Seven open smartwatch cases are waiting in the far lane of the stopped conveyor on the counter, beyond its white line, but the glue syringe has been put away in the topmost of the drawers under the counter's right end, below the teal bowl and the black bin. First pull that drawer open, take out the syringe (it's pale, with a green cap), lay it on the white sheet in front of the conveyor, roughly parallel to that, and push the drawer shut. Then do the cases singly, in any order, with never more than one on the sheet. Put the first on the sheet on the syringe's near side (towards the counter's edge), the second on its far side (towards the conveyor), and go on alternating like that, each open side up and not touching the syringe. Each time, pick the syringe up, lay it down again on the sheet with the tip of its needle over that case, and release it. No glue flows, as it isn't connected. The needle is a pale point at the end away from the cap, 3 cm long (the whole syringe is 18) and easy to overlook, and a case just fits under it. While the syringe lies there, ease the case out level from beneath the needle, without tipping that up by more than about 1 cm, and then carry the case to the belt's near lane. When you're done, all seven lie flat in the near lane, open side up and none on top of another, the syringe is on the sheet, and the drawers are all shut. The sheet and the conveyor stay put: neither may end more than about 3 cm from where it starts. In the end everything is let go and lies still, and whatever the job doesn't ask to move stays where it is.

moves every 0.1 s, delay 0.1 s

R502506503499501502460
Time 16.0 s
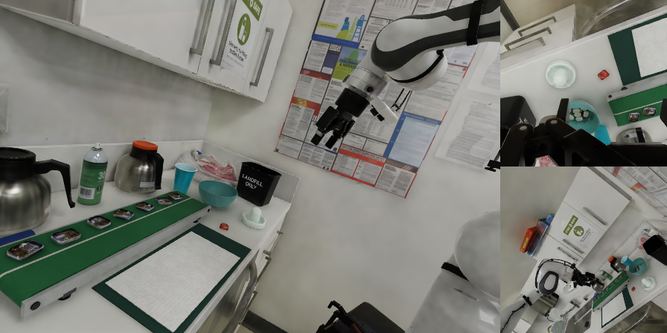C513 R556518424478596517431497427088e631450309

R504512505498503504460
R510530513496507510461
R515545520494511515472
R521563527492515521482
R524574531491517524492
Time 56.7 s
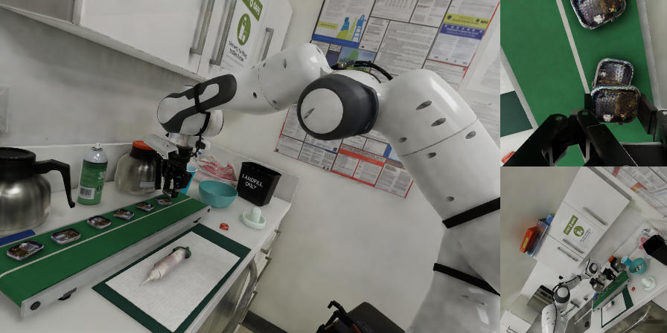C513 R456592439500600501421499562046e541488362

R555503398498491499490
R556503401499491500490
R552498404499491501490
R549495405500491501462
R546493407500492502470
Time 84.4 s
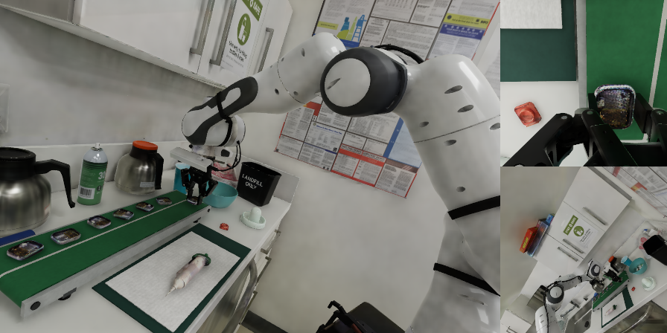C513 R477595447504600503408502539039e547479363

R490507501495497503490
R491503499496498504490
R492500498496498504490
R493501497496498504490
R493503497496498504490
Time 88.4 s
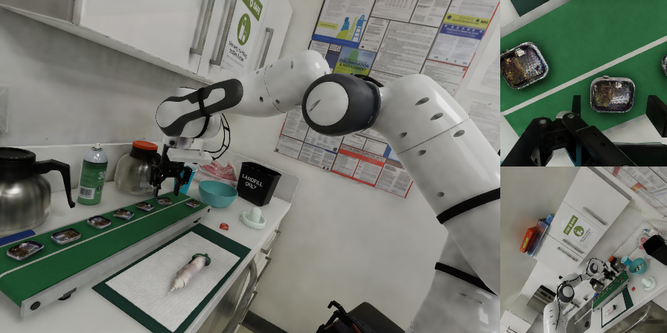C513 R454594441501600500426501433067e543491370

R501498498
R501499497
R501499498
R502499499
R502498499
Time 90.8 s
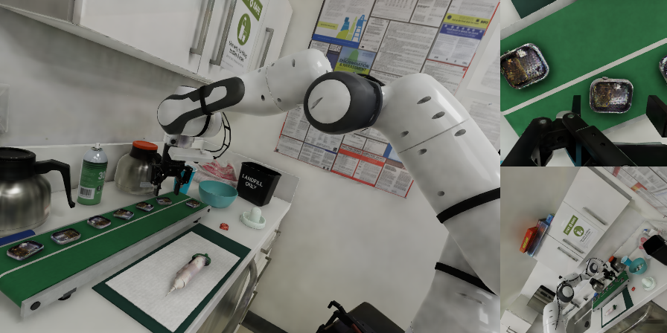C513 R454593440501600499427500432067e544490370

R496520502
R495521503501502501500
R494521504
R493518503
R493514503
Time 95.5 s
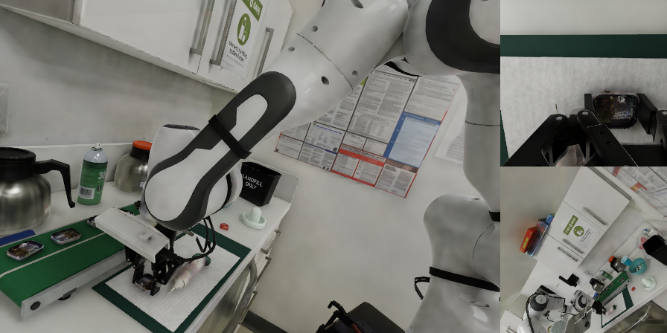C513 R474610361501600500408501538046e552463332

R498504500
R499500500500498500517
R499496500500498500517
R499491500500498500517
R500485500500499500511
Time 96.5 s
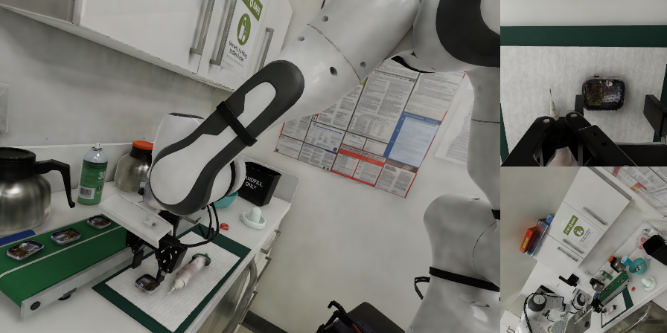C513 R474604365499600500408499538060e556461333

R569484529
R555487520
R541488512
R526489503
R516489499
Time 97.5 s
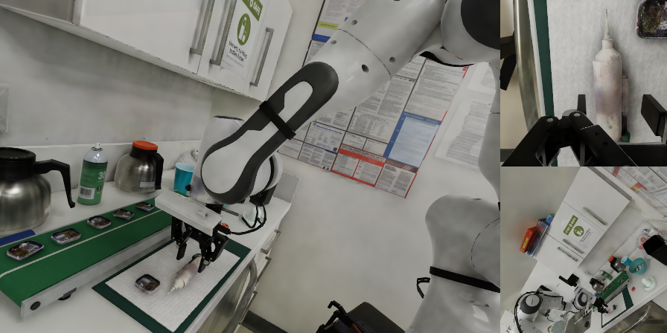C513 R493601376501600500408501539058e566454337

R506493499
R503495499
R501499498
hold
R499502500
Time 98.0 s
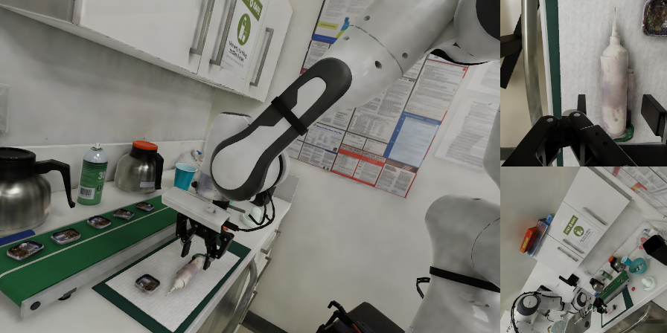C513 R495599375500600500407501538058e569452338

R499502501
R498502502
R498502502
R498502502
R498502501
R498502501
R498502501
R498502501
R498501501
R497500501
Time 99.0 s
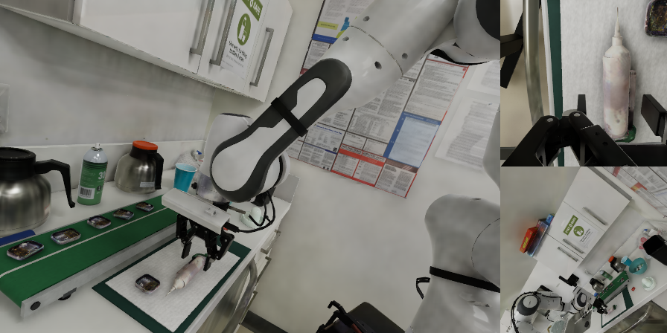C513 R495599375501600500407501538058e569452337

R497500501
hold
hold
hold
hold
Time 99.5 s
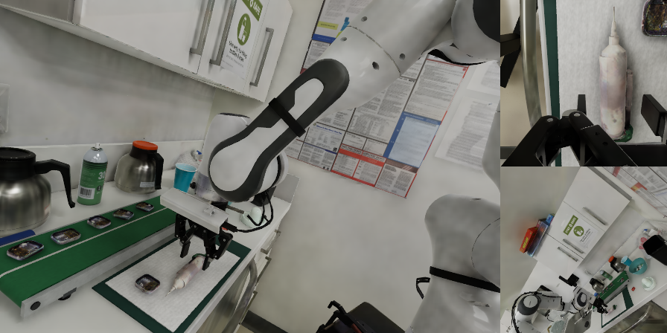C513 R495599376501600500407501538058e568453337

hold
R500506499
R499513500499499500500
R498521500499498500500
R496526500499497501500
R495526501499496501500
R495523502499496501500
R495518502499496501500
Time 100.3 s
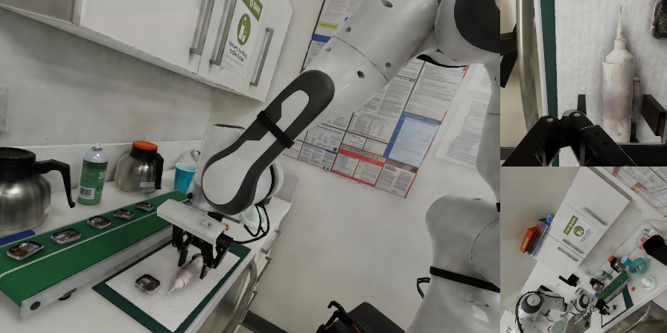C513 R495606375502600500407502536058e563455337

R495513501499497501500
R496509501499498502500
R497506500499498502500
R498504500499498502460
R498502500499498502460
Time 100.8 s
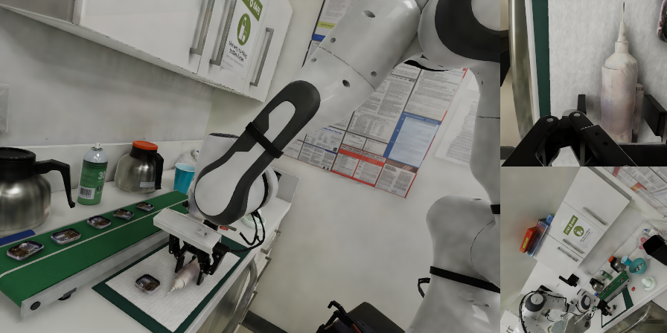C513 R494610376502600501406502535057e559458338

R498501500498498502460
R500502499498498501460
R503503498498499500466
R504504498498499500474
R504497498499499500474
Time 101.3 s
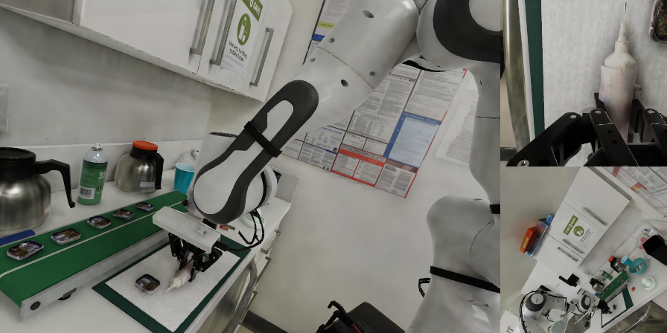C513 R492610376500600501406500534027e559458338

R504490498499499500474
R496477503
R488464509499501500490
R478469516499502499490
R472480521499503499490
R478499517499503498490
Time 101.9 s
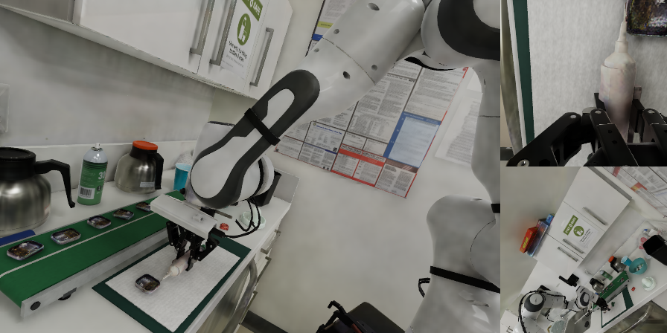C513 R488604379499600500406499535027e560457338

R485514513499502498490
R493522507499502498490
R496523502
R496518500
R495512500
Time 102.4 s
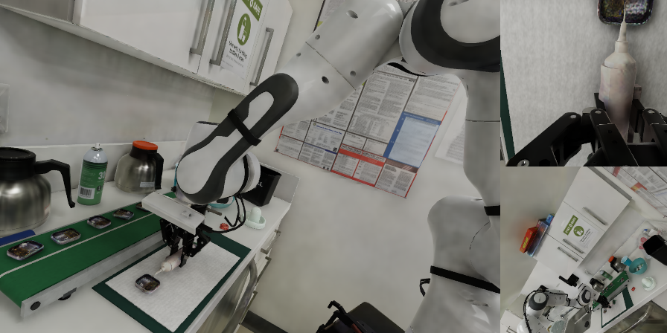C513 R484608383501600500407501537027e556461340

R495507501
R495504501
R496505501
R497505501
R497505501
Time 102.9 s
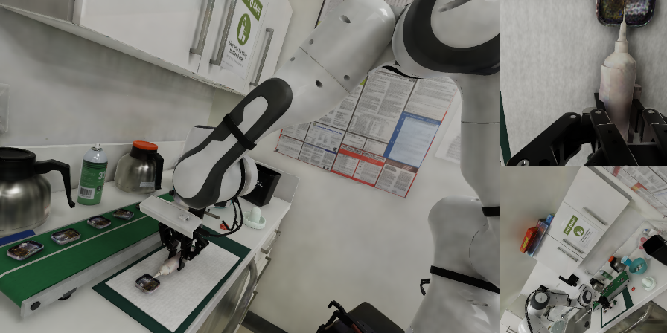C513 R484610383501600500407501538027e554462340

R497505501
R497505501
R497505501
R497505500
R498505500
R498504500
R498500500500499500540
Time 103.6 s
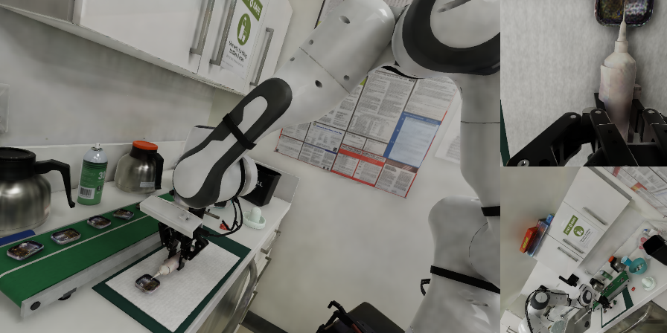C513 R483610383501600500407501538027e554463340

R499496500500499500540
R497496494500499500540
R496496487500500500538
R491495471500500500528
R487493456500502500519
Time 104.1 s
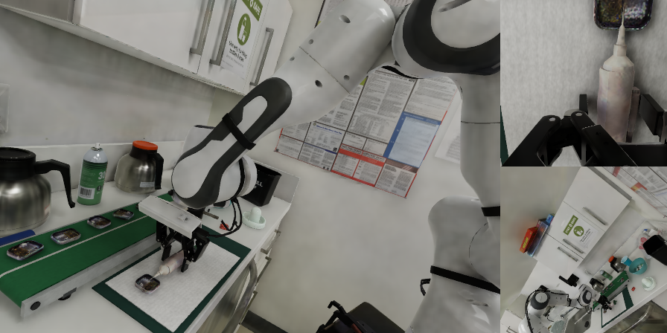C513 R482610382501600500407501537060e554463339

R485494451500503500509
R487495452500503500500
R491499464
R494503475
R497506485
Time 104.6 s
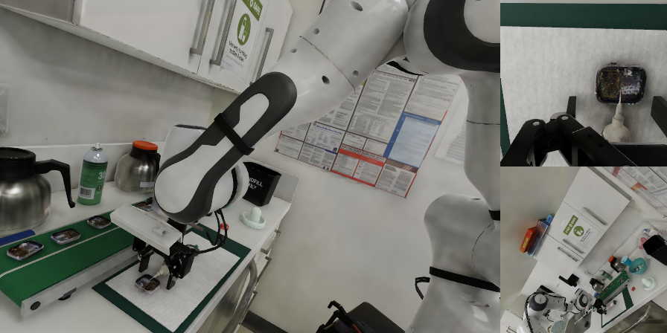C513 R477610366501600499407501537074e553463334

R497508490
R497507493
R496505494
R497503495
R498503495
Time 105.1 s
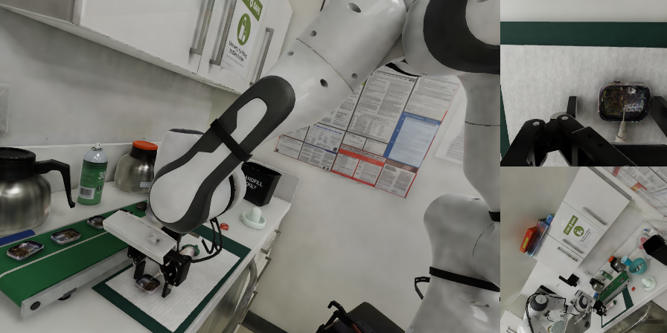C513 R476612363501600499407501537074e552464333

R498503495
R498503495
R498503495
R499503496
R500503497
R501503497
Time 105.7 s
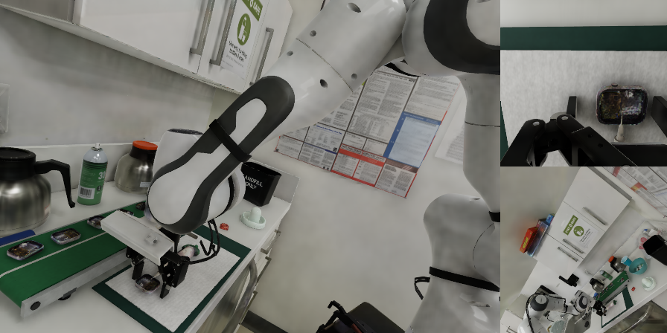C513 R476612362500600499408500539074e552464332

R501503498
R501503498
R497499499500500500494
R493495500500500500494
R494495499500500499460
R497497499500500499460
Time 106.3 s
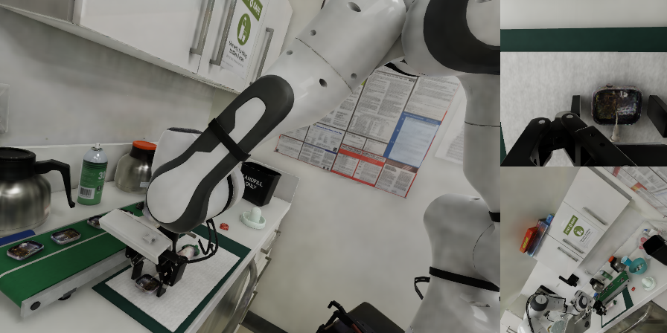C513 R474611362499600500408500539067e552464332

R499497500500500499460
R502500501500501499460
R503501502500501498460
R503501502500501498460
R501498497500500498460
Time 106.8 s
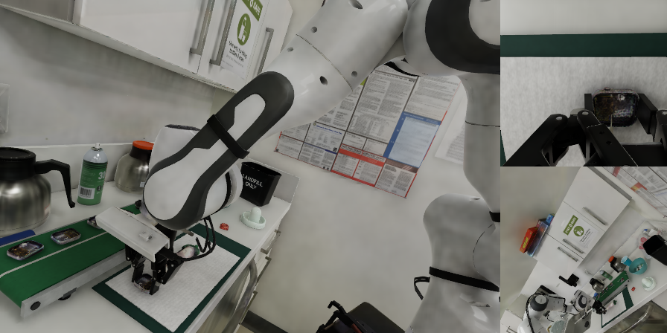C513 R473610362499600499408500539046e552464332

R499494492
R495495483
R491495475
R490487474
R489479477
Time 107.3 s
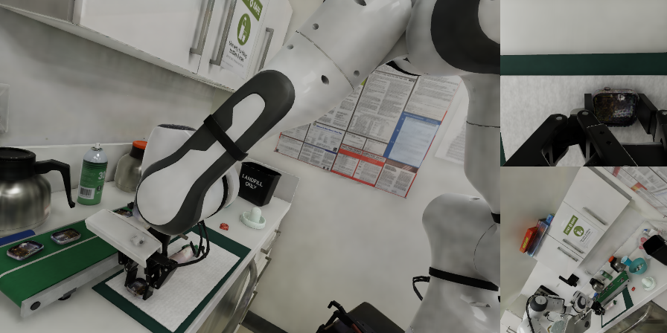C513 R471610356499600499408499539046e552464330

R487458490
R487439502
R494442536
R502451563
R510467585
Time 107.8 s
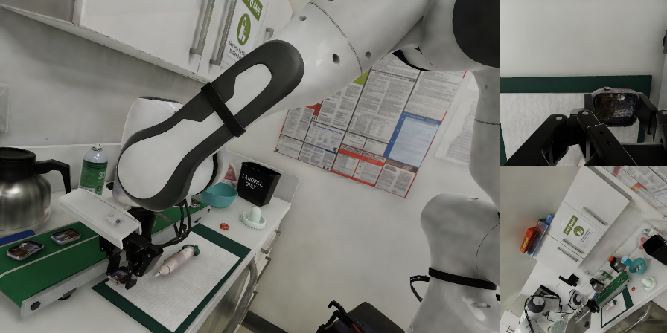C513 R464601352499600499408499539046e554462328

R514480595501498498490
R513487596500497498490
R511490593500496497490
R508492591500496497490
R505493590499496498490
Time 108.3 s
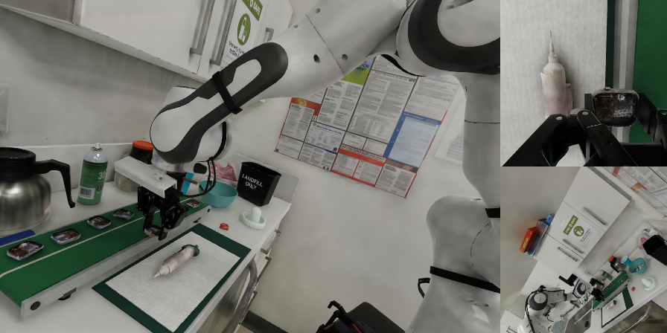C513 R466593388499600500409499541046e554463340

R504493589499496498490
R503493588499496498490
R502494578499497498490
R501495569499497498490
R501500553498497498490
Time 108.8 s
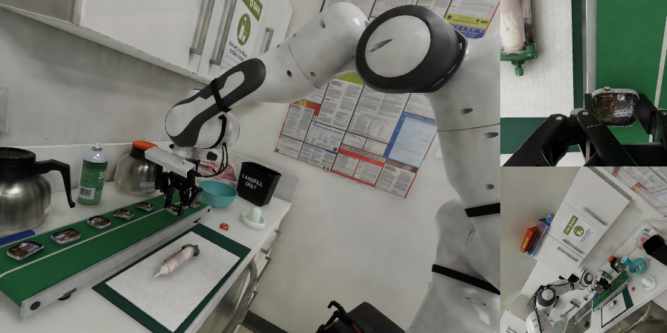C513 R468593419499600501408499539046e549470351

R501504541498497499490
R501508527498497499490
R501509518499497499490
R501507510498497499490
R501504506
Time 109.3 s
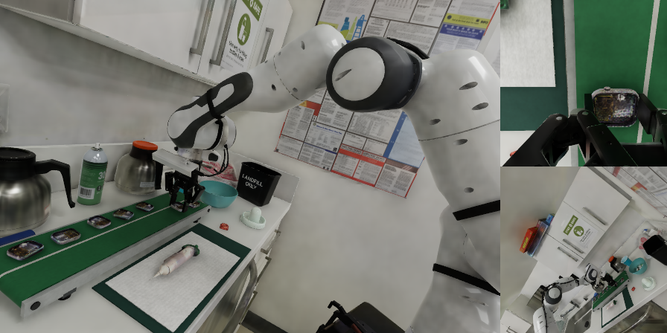C513 R468598432500600501408500538046e546477358

R501501505
R502499506
R503499506
R503501506
R503502506
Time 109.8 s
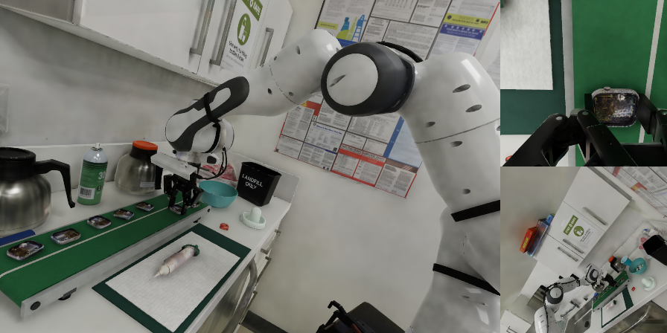C513 R467600432500600500407500538046e544479358

R503504506
R503504506
R503504506
R503503506
R503503506
R503504506
R503504506
R503503506
R503503506
R502500504499499500517
R502496503499499500517
R501489502499499500517
R501481502499499500510
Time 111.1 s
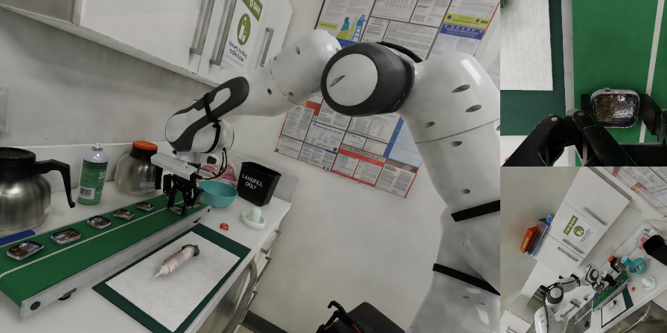C513 R467600432500600500407500538057e544479358

R485472495499496500500
R470467487499493499500
R455473479499490499500
R445484476500488498500
R455494484501490497500
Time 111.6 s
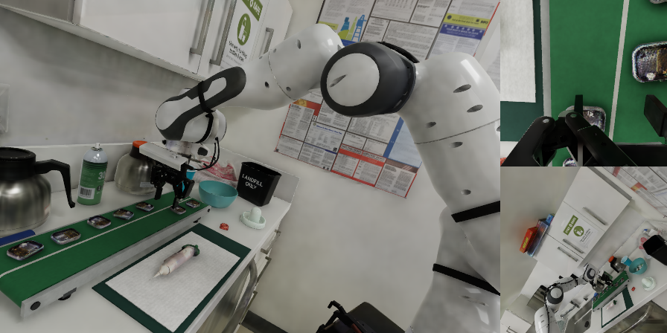C513 R456593426498600498405498532063e543480357

R467500493502492496500
R485500504502496496500
R497497511502498496500
R504493513502499497500
R507490512501500497500
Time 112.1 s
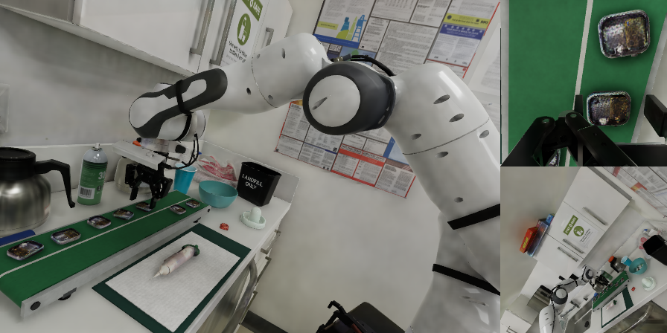C513 R444596419498600498403498524063e538488356

R509488511501500497500
R509489510501500497500
R507490508
R506493504
R504496500
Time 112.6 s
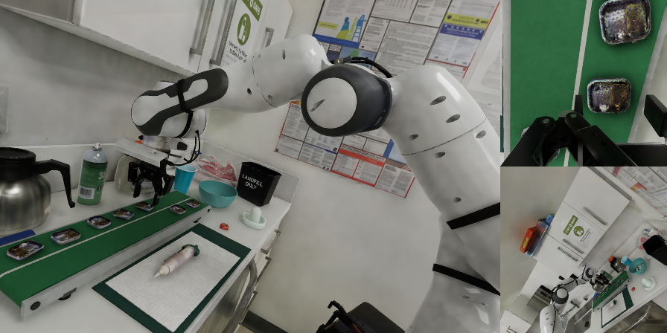C513 R445594423500600499403500524063e538489358

R502497498
R501498497
R501498497
R501499497
R501500497
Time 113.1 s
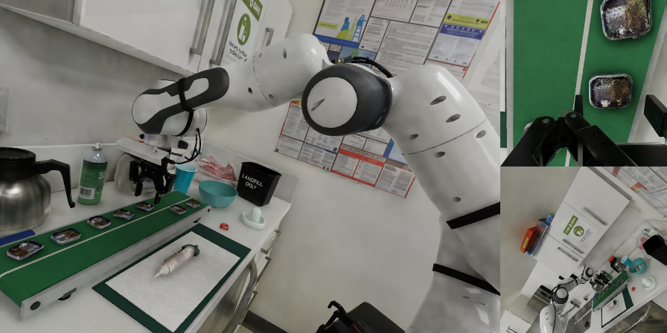C513 R445593423500600500403500524063e538488358

R501500498
R502501498
R502501498
R502501499
hold
hold
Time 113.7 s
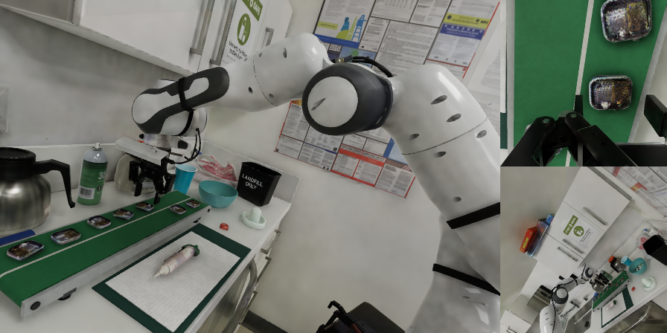C513 R445593423500600499403501524063e538488358

hold
hold
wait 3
R498505501
R498510501501498500500
R497516501
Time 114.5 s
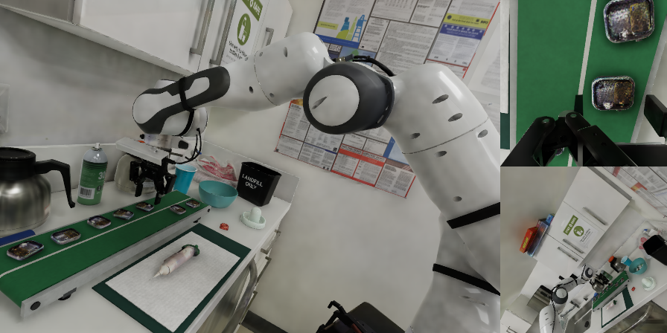C513 R446593422501600499403501524063e539488357

R496520502501497500500
R494521504501497501500
R494521505501496501500
R494518506501496501500
R493515506501496501500
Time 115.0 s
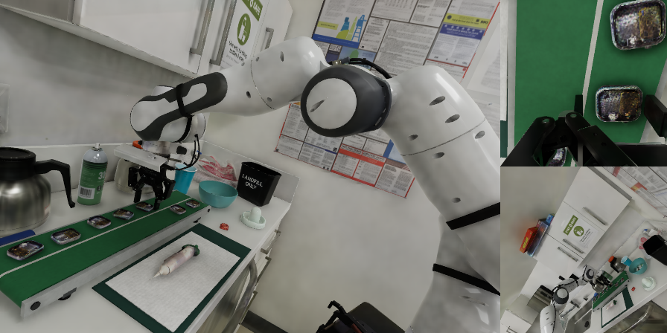C513 R447598421502600499403502523063e538489357

R493512507501497502500
R493510507501497502500
R493509507501497502460
R494508507501497501460
R494508507500497501460
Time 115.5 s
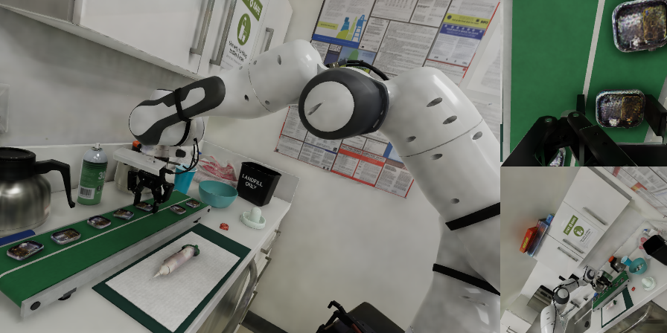C513 R446600421502600499403502522054e537490358

R494508507500497501460
R495502506500497501460
R495495506500498501460
R500479498500499501460
R505464490
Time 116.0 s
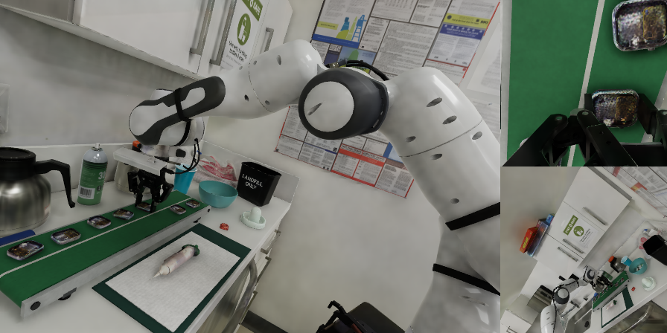C513 R446599421501600499402501521046e538489357

R521467466500502501490
R538475443500504500490
R553486426500506499490
R561494417500507499490
R566496416500508499490
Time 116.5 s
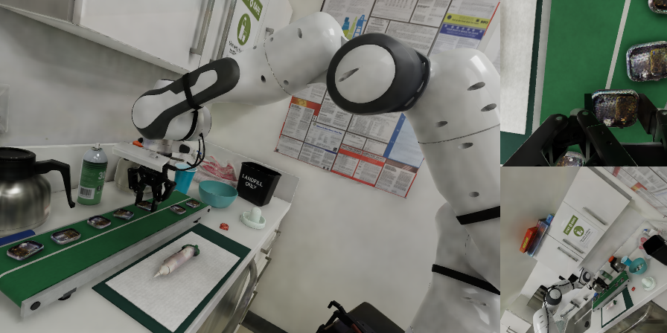C513 R451593408500600499402500522046e543477350

R569496418500509500490
R569495421500509501490
R567494422500509501490
R565495425500510501490
R562497427500510502490
